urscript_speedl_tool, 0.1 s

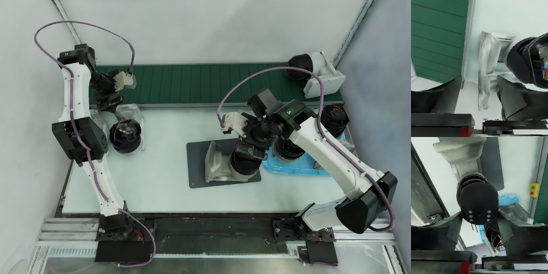R 140 737 402, -36 91 21, 19 -15 97, 73. L -367 765 614, 30 93 22, 23 16 -96, 77. Camera 951, -2 86 51, 100 2 0

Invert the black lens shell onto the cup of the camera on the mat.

speedl(in_tool([-0.014, -0.010, 0.042, 0.00, 0.00, 0.00]), a=5) # right
rq_move(158) # right
speedl(in_tool([0.000, 0.000, 0.000, 0.00, 0.00, 0.00]), a=5) # left
rq_move(32) # left
